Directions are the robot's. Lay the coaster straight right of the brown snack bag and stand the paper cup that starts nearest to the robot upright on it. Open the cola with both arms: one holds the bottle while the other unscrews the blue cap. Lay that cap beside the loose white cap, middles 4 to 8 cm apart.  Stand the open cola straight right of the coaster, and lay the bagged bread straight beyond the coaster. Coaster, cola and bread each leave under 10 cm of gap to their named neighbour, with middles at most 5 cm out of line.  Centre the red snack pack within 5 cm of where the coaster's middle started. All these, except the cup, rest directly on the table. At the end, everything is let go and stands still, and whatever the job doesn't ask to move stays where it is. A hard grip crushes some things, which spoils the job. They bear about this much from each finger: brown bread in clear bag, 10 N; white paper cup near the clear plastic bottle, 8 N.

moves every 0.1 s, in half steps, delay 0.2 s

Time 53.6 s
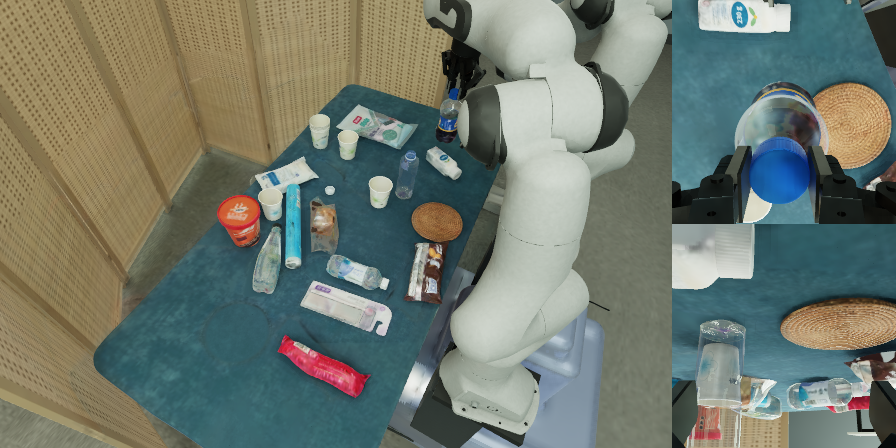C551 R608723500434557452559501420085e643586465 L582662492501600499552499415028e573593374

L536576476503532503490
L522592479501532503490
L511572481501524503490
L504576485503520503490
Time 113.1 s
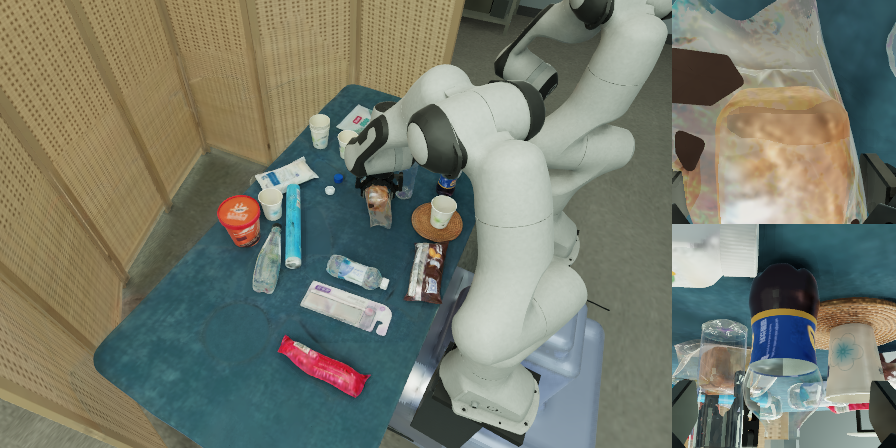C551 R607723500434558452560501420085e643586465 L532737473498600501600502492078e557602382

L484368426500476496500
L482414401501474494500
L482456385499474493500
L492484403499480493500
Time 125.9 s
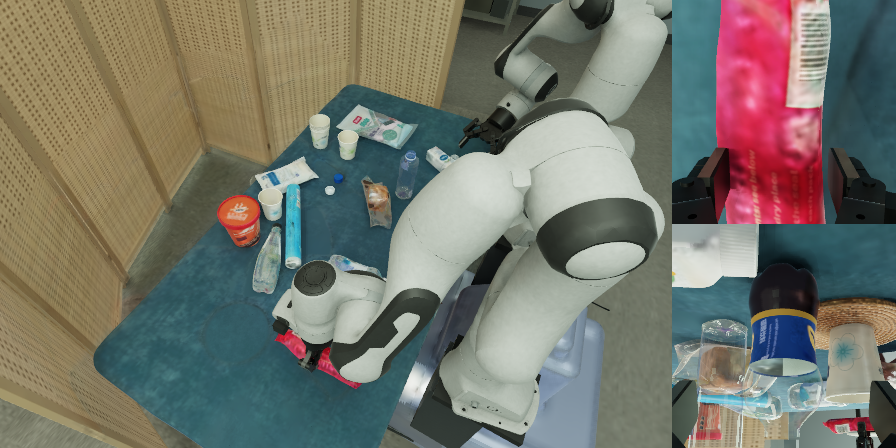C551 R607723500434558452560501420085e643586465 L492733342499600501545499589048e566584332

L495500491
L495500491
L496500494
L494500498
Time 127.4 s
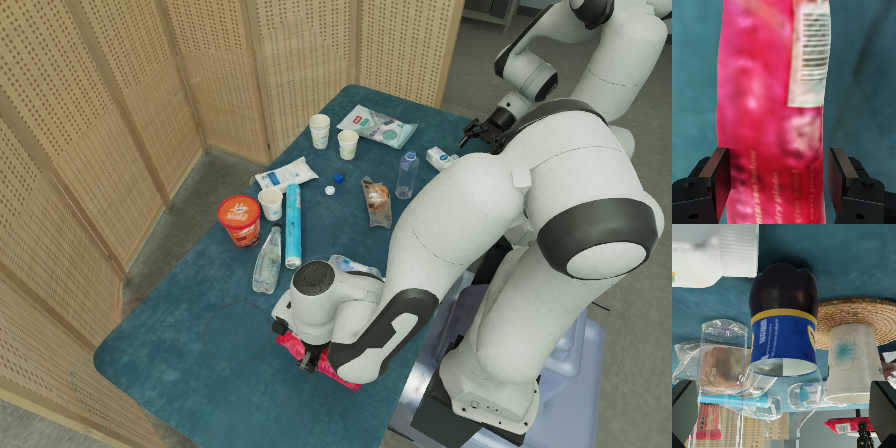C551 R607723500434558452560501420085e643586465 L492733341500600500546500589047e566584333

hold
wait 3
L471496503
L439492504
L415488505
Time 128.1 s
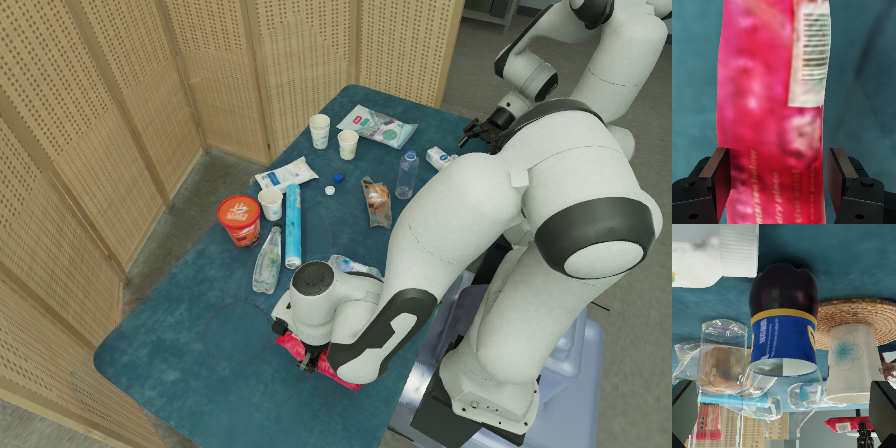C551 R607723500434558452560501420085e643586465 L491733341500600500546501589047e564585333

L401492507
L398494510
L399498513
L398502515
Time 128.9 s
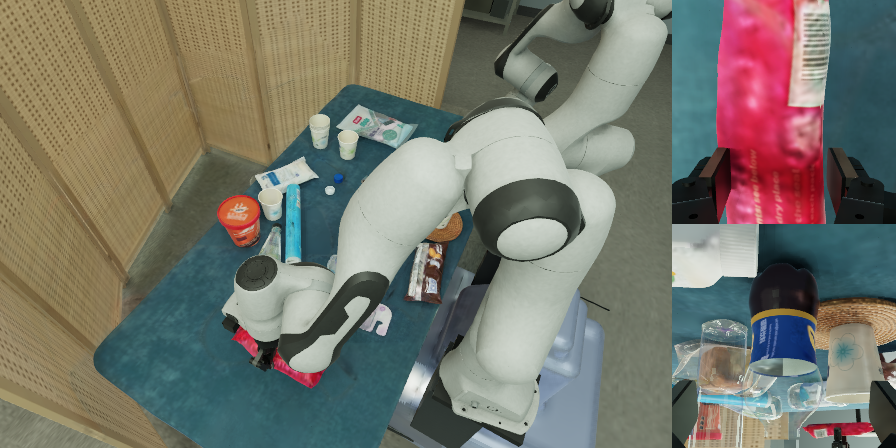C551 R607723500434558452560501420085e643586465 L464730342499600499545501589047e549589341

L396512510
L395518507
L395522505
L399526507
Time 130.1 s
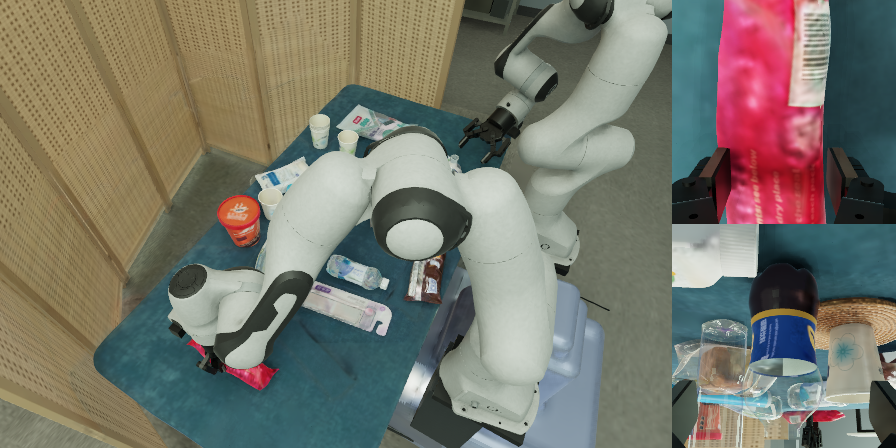C551 R607723500434558452560501420085e643586465 L438744343502600498546501589047e526605350

L484510502505502504490
L484508502505502504490
L484508502
L486508503
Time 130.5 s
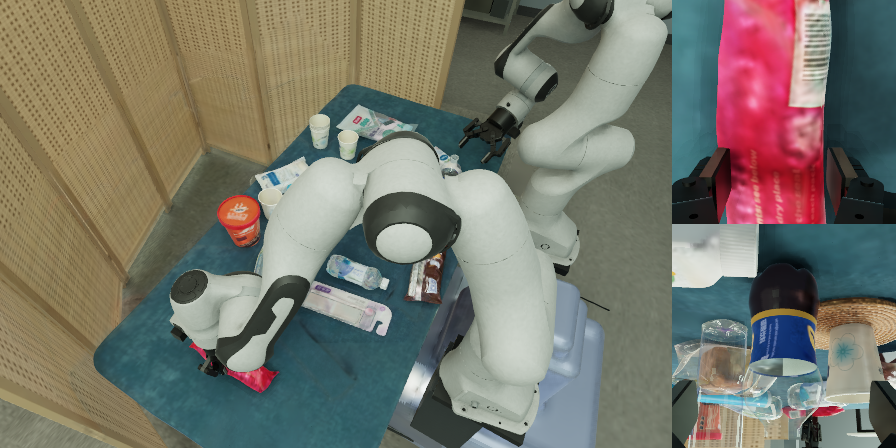C551 R607723500434558452560501420085e643586465 L438747343502600499546500589047e524607350

L488506503
L488506503
L488506503
L488506503
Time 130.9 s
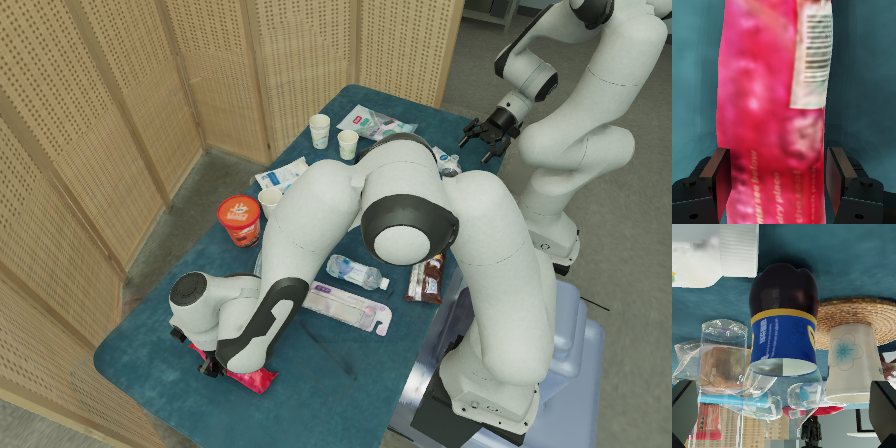C551 R607723500434558452560501420085e643586465 L438747343502600499546500589046e523608350

L488504503
L488506502
L491506501
L493504501
L496504500
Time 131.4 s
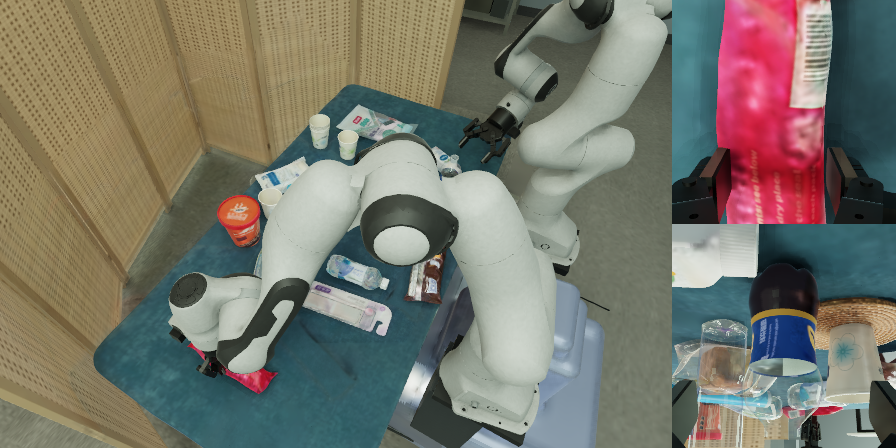C551 R607723500434558452560501420085e643586465 L437747344501600500546499589046e523608350

L497504501
hold
hold
hold
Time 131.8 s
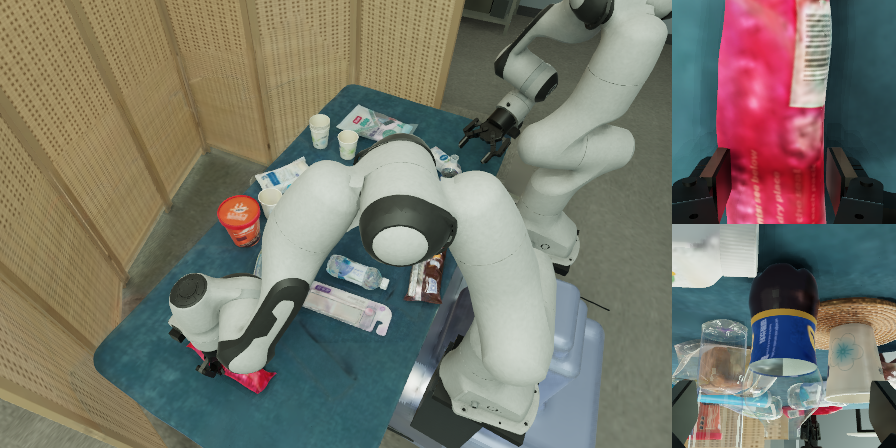C551 R607723500434558452560501420085e643586465 L436748344500600500546500589046e523608350

hold
L500492500500500500539
L500482500500500500539
L500444500498500499539
L503406499498500499531
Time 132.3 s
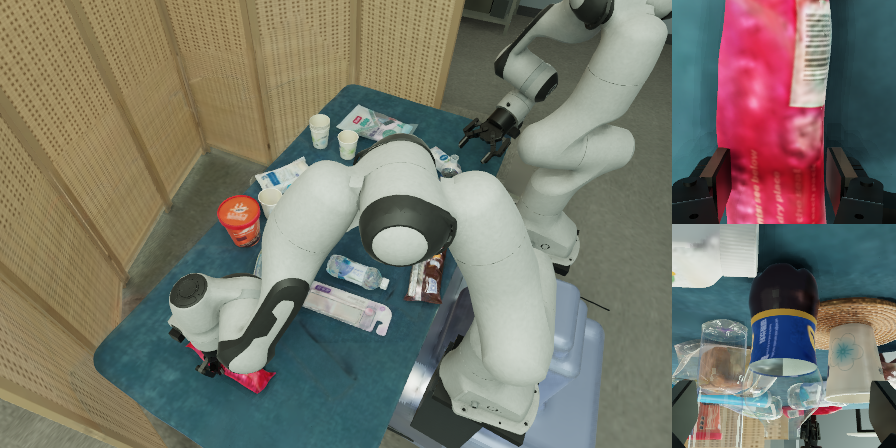C551 R607723500434558452560501420085e643586465 L436748344500600500546500589054e523608350

L505364498498500499519
L516332498499500497506
L525358498
L538356497498496495500
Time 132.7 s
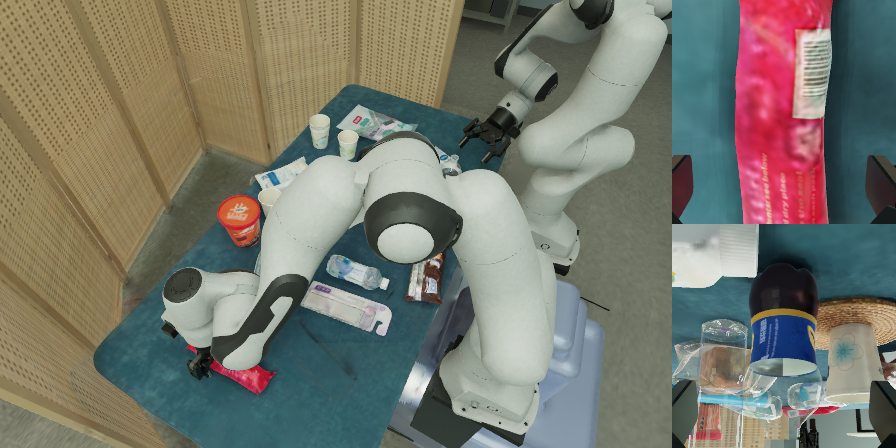C551 R607723500434558452560501420085e643586465 L432738344498600501547500588085e526605350

L548358495496496494500
L564352493496496494500
L573342492496498494500
L571376491498498495500
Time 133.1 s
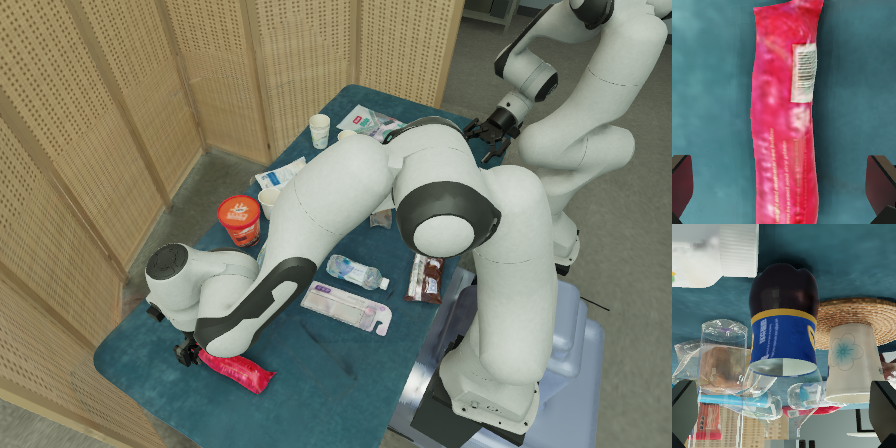C551 R607723500434558452560501420085e643586465 L432720344498600501547500588085e535597347

L565418491498496495500
L559458489498496495500
L553484488496496494500
L548492490494496493500
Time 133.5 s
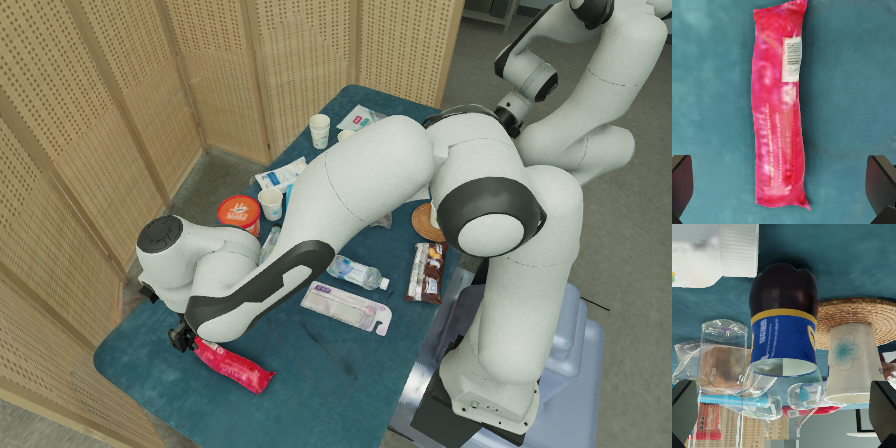C551 R607723500434558452560501420085e643586465 L435705345497600502547499588085e543592344

L543488490494496493500
L535482493
L526478496
L514480497
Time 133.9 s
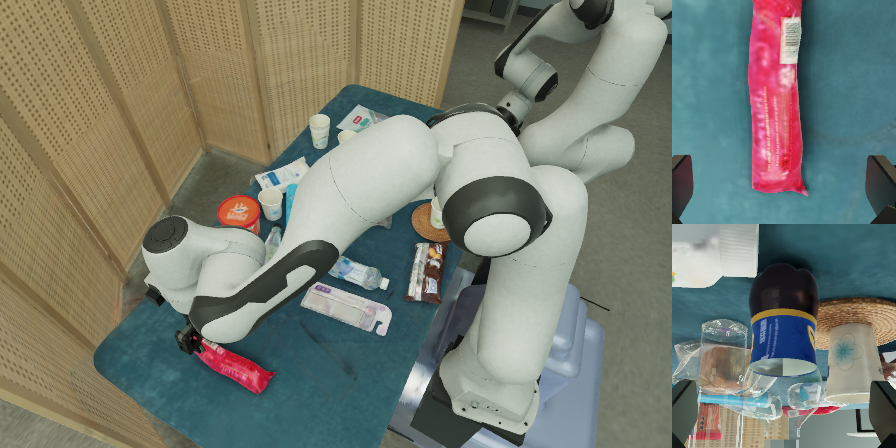C551 R607723500434558452560501420085e643586465 L439707344500600500546500589085e545591343

L505488498
hold
L496504500
L496508500
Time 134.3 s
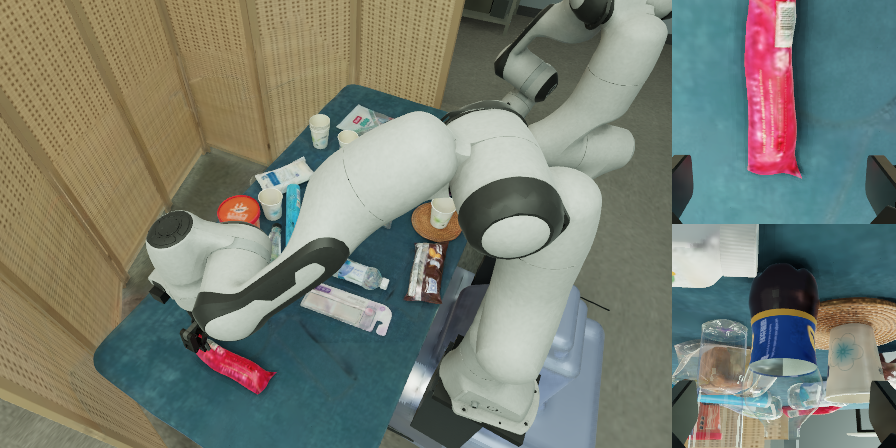C551 R607723500434558452560501420085e643586465 L442703343500600500546500589085e548590342

L494508499
L493506501
L493506501
L493506501
L494506499
L492504499
L491502501
L491498501
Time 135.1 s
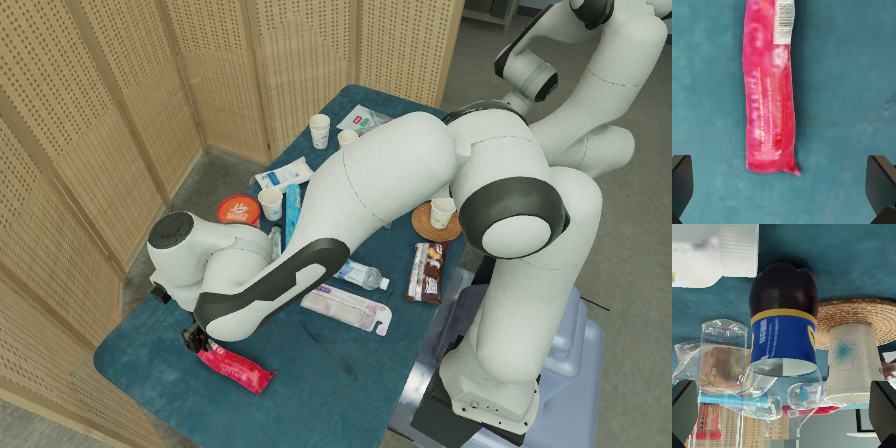C551 R607723500434558452560501420085e643586465 L442704343501600500546500589085e548590342

L491498501
L493498501
L496498500
hold
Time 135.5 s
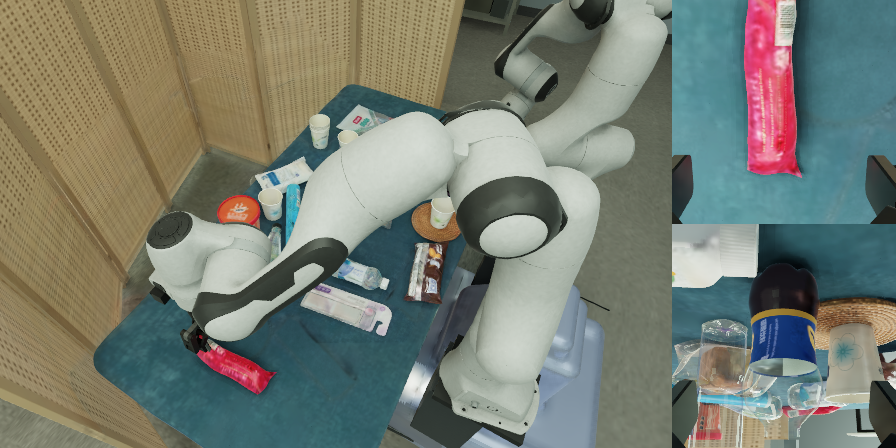C551 R607723500434558452560501420085e643586465 L441704343501600500546500589085e548590342

hold
hold
hold
hold
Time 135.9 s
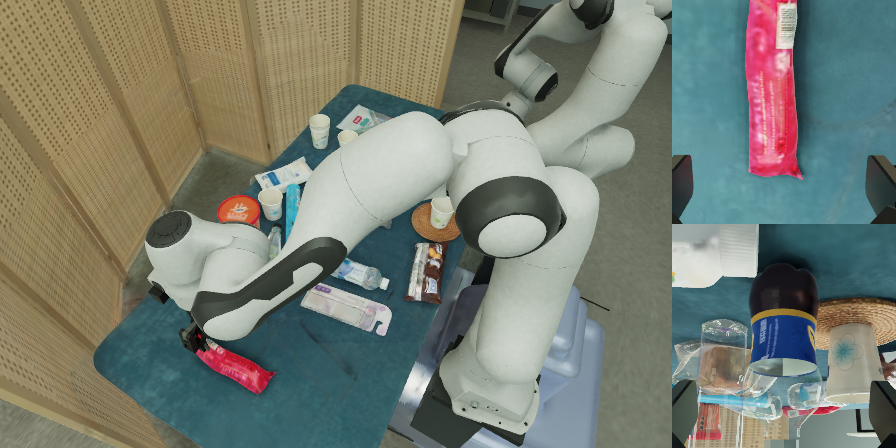C551 R607723500434558452560501420085e643586465 L441704344500600500546500589085e548590342

hold
hold
hold
hold
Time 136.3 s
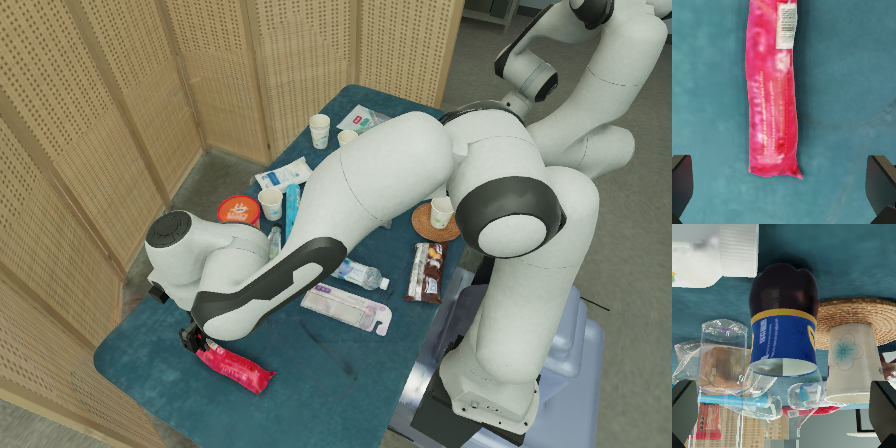C551 R607723500434558452560501420085e643586465 L441704344500600500546500589085e548590342

hold
hold
hold
hold
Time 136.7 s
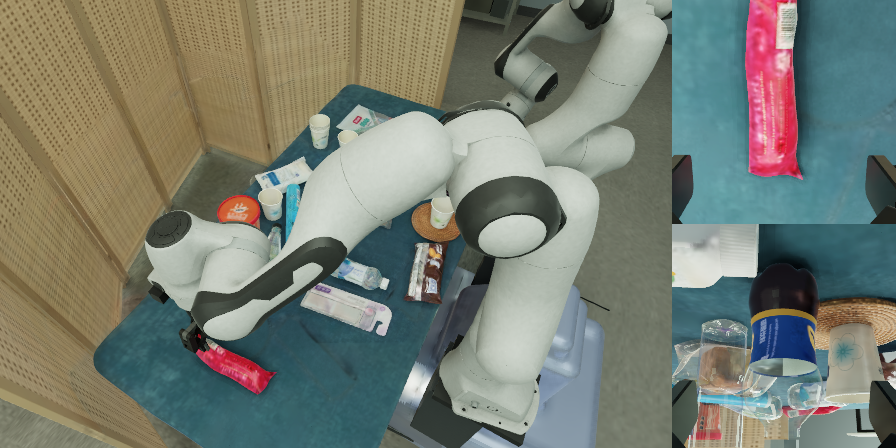C551 R607723500434558452560501420085e643586465 L441704343500600500546500589085e548590342

hold
hold
hold
hold
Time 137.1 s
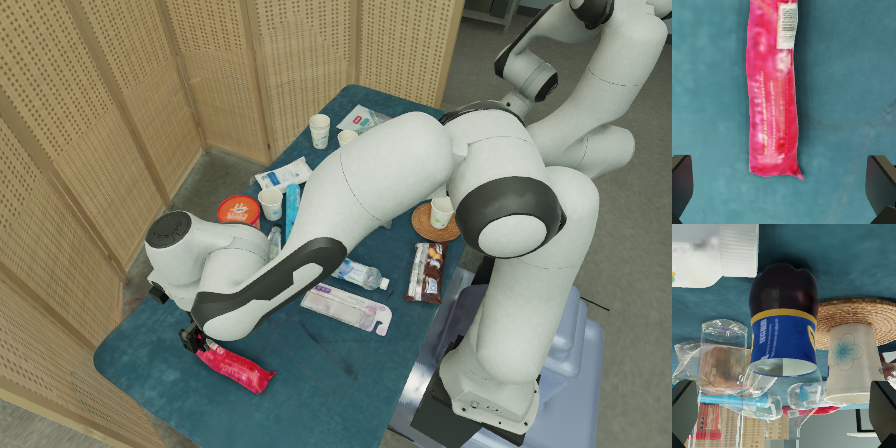C551 R607723500434558452560501420085e643586465 L441704343500600500546500589085e548590342

done
